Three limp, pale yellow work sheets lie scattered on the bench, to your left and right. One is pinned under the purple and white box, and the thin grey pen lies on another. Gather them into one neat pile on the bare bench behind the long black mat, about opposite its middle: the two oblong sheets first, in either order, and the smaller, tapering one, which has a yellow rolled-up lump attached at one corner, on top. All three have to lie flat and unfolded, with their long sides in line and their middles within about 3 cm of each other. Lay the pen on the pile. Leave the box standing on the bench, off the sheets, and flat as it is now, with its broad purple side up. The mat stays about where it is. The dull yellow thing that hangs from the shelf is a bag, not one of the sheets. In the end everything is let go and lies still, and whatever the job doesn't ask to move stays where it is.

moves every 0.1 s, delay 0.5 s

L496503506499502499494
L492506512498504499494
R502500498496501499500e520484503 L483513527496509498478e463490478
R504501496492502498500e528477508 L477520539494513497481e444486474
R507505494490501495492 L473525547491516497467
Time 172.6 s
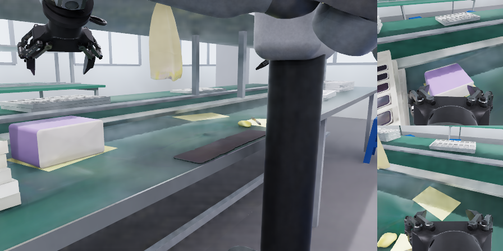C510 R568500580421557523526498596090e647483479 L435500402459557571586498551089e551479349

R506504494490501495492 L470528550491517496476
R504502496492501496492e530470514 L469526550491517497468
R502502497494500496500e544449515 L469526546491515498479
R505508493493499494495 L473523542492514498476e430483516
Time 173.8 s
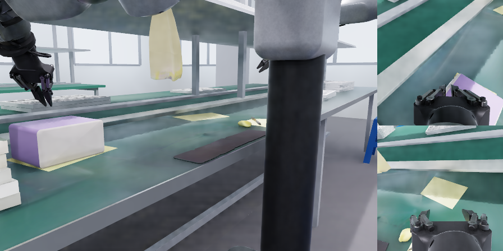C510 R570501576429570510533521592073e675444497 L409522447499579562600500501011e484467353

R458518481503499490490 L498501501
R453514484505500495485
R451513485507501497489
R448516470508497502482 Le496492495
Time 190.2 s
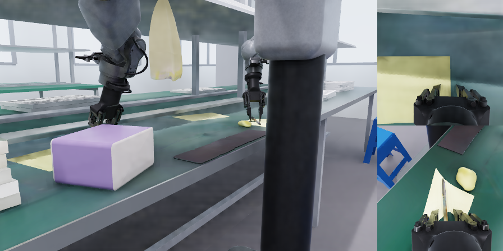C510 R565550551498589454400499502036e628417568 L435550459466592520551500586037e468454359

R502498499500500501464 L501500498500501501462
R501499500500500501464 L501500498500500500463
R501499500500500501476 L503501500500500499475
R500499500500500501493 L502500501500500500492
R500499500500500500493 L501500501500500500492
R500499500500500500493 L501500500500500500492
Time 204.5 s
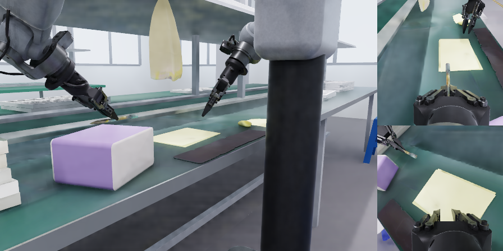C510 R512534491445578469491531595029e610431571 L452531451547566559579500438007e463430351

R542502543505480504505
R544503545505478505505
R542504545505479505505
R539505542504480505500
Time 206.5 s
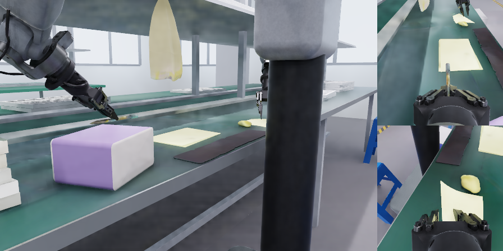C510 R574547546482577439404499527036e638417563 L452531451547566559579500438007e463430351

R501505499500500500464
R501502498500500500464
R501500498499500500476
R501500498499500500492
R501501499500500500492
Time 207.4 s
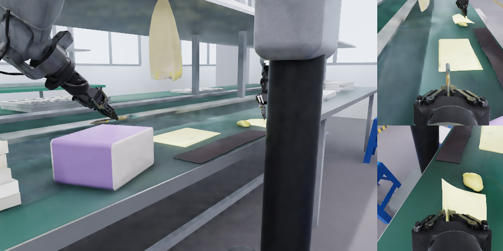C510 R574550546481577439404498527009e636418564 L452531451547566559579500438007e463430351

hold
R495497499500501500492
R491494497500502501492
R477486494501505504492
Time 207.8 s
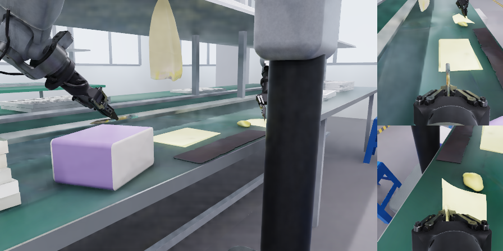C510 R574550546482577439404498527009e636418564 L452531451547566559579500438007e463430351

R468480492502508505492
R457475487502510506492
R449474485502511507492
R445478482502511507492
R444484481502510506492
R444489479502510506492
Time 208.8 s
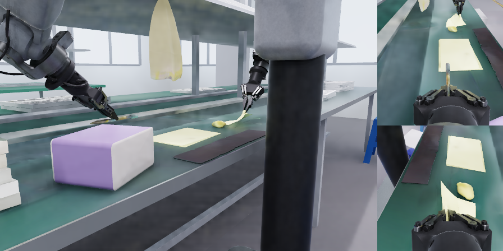C510 R548540539462577449412488547009e640416562 L452531451547566559579500438007e463430351

R452498458500502502492
R456499454
R458499449
R462500447499496501492
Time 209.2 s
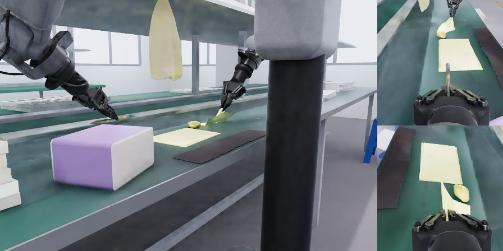C510 R525538531450576459422480559009e632418566 L452531451547566559579500438007e463430351

R465500445499495501492
R473501449499496500492
R479502452499497500492
R489505457498497498492
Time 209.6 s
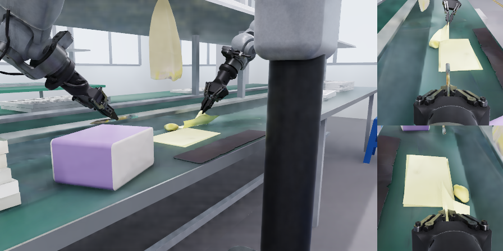C510 R507538517447576462425478563009e616424571 L452531451547566559579500438007e463430351

R498507459497497497492
R508510469496499497492
R517512474496500496492
R518514481497500495492
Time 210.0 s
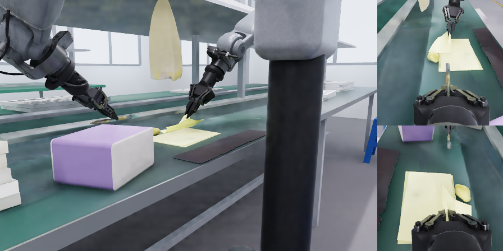C510 R495539498448576460423479560009e598430573 L452531451547566559579500438007e463430351

R515514484497499496492
R510512491498500497492
R507511495
R503506498
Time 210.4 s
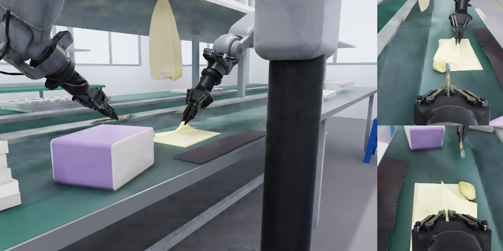C510 R495542484452576456421484559009e589436572 L452531451547566559579500438007e463430351

R501502499
hold
hold
R499499501499500500518
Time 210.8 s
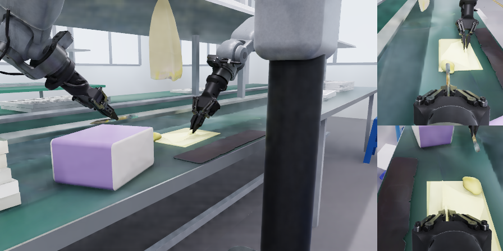C510 R500547479456577453420491559009e588439571 L452531451547566559579500438007e463430351

R499499501499500500518
R499492502500500500514 L507502505
R499485501 L513503510
R505474508 L531505522
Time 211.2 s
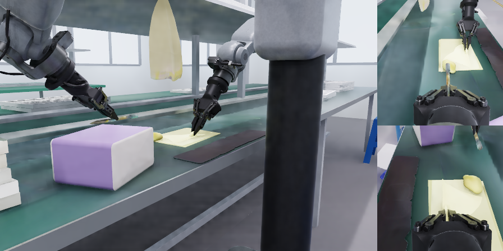C510 R501548479456577453420491560009e588439570 L452531451547566559579500438007e463430351

R512468516 L544508532
R522472532 L557508539
R531478542 L559508541
R537485551 L556508538e500524512
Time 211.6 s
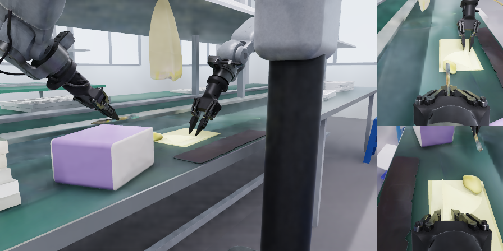C510 R501547479457577453420492559025e589438571 L453531452546566560579500439007e463430351

R539486555 L551509535e501528513
R536489552 L540508530
R532490548 L535507526
R526492538 L528512521
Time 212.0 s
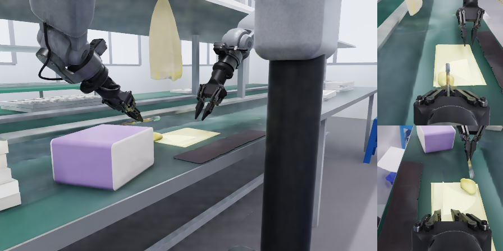C510 R508536485457576451419492558025e601429573 L469534465545566560580500439007e462434354

R521494532 L528516519
R514496521 L520517512
R508497515 L513516508e504516508
R504498507 L505515503e505513504
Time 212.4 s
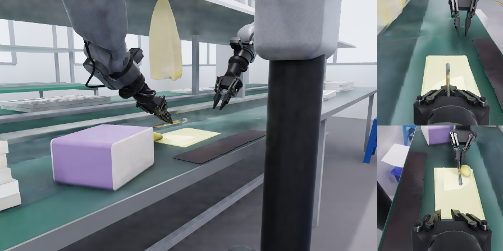C510 R523531504458576451419492558025e624419569 L488538479546566559579500439007e461443360

R501499504 L502511503
L498506501
L499502501
hold
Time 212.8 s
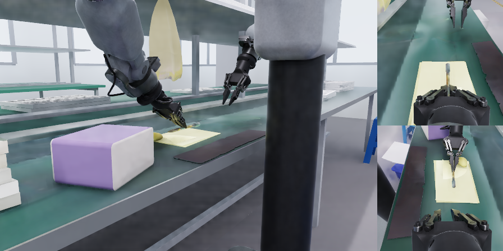C510 R531529514457577452420492559025e637416564 L497544486547565559578500438007e461449365

hold
hold
hold
L500500501500500500523
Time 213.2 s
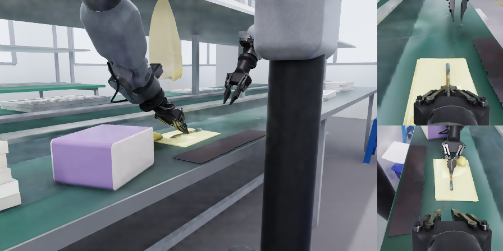C510 R531529515457577453420492559025e638416563 L498547486547566559579499438007e462452366

L500499501500500500523
L500492500500500500519
L500485500500500500506
L494473493
L489464486
L477466471
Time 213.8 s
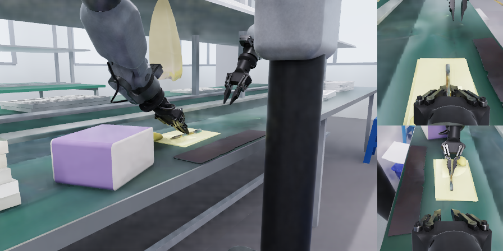C510 R531529515457577452420492559025e638416563 L498548486547566559579500438017e462452366

L472471461
L467479457e515474464
L469481461e516478470
L476486468
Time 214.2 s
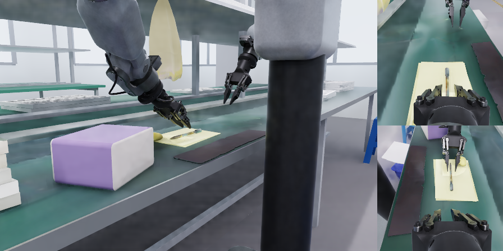C510 R531529515457577452420492559025e638416563 L496540484547566559579499438030e462448362

L479490473
L487493483
L489496489
L496497495
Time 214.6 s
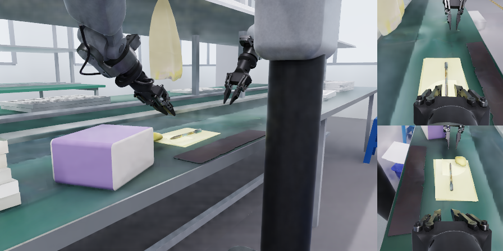C510 R531529515457577452420492559025e638416563 L485529469547565559578500438030e466437350

L498499498
hold
hold
hold
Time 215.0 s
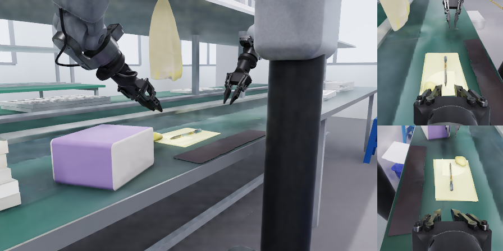C510 R531529515457577452420492559025e638416563 L478526459547565559578500438030e469431344

hold
hold
hold
hold
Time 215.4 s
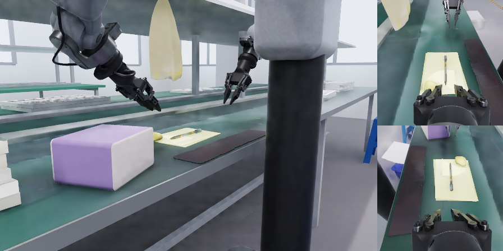C510 R531529515457577452420492559025e638416563 L477525458547566559579500438030e469430343

hold
hold
hold
hold
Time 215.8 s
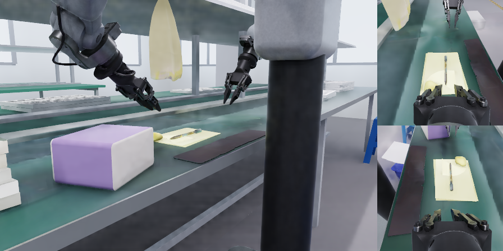C510 R531529515457577452420492559025e638416563 L477525458547566559579500438030e469430343

hold
hold
hold
hold
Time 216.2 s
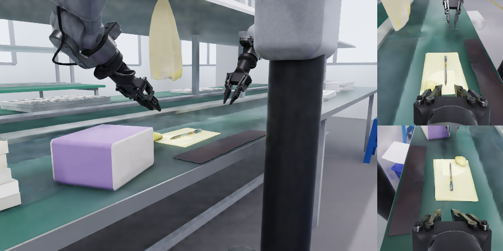C510 R531529515457577452420492559025e638416563 L477525458547566559579500438030e469430343

done
